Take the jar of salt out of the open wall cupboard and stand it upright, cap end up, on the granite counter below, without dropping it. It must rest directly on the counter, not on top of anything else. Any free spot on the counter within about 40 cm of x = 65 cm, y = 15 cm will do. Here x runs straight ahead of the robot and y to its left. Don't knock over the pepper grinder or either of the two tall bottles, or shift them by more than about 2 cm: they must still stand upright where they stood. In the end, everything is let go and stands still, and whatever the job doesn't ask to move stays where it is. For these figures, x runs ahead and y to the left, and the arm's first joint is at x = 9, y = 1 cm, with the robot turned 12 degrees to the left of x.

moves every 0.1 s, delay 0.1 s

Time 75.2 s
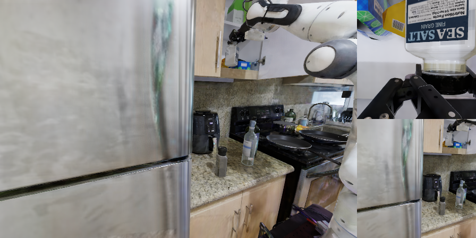C512 R596415500470535589405500468056e630476356

hold
hold
hold
hold
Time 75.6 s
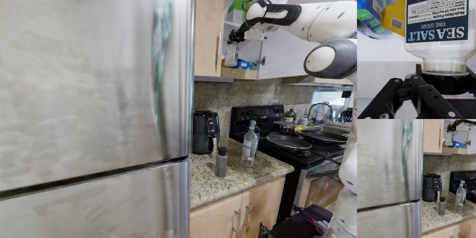C512 R596415500470534589405500469056e630476356

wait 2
R503501493
R505501487
R509501473
R513502459
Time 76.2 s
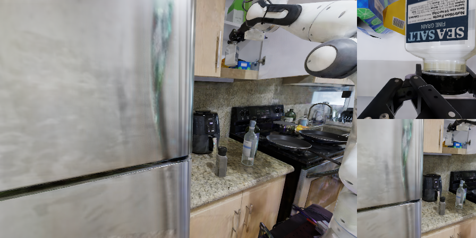C512 R596414500471533590405500469056e630475354

R512504456
R513506449
R513509446498498500490
R513511445
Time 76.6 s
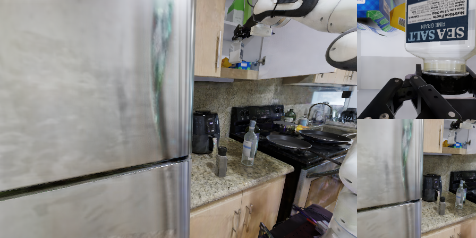C512 R601412490472533590405501470056e634472343

R509513457
R506517456
R504519455
R502520455
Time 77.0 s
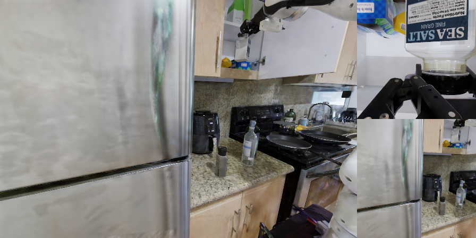C512 R604412477472533590405501470056e639470330

R494527455
R488532457
R484536462
R480540467
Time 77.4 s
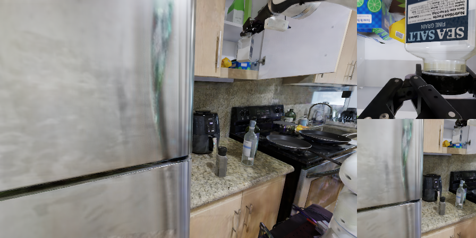C512 R601417466471533590405501469056e643471317

R479542471
R479543473
R485536479
R486535479
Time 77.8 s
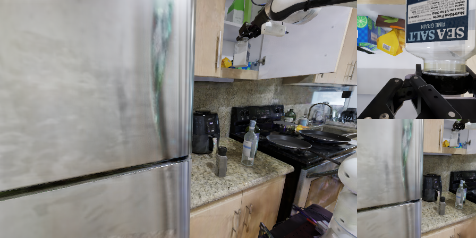C512 R592426458470534589405501468056e644473307

R486534479
R483536478
R487530481
R487531480
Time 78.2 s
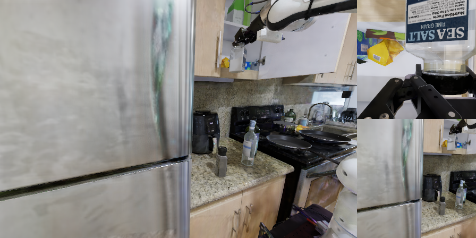C512 R585435452469534589405501467056e644474301

R487531480
R484533478500503501490
R489528482
R488529481
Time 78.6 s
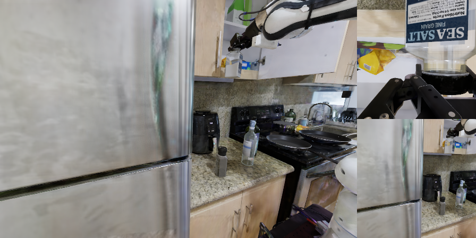C512 R577444446469534589405501467056e643476295

R488529481
R486532480
R492525484
R492525484
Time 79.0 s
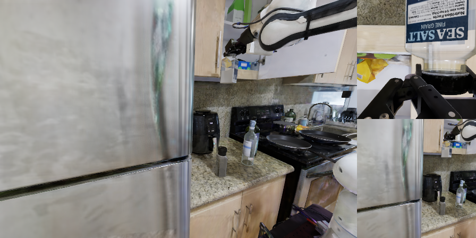C512 R569452441470534589405500468056e641479290

R491525483
R488528481500503501490
R491524484500503501490
R490525484500503501490
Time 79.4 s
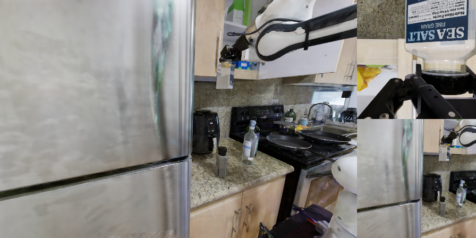C512 R562461435470535589405500467056e639481285

R490525483501503501490
R488527482501503501490
R492522485501503500490
R492522485501503500490
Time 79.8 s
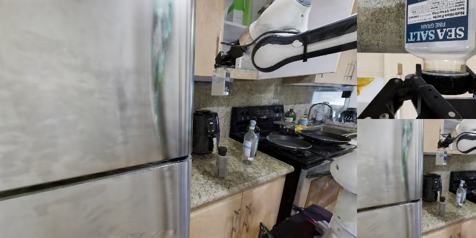C512 R554469429470535589405500467056e637484281

R491522485501504501490
R488524483501504501490
R492519487501504501490
R492520486501503501490
